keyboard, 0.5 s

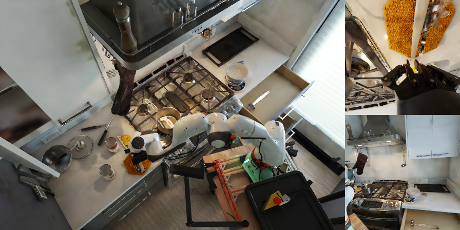R -270 1472 562, -23 94 26, -87 -8 -48, 24. Camera 1517, 0 87 49, 100 0 0

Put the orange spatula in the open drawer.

> a3 f9 w3 x1
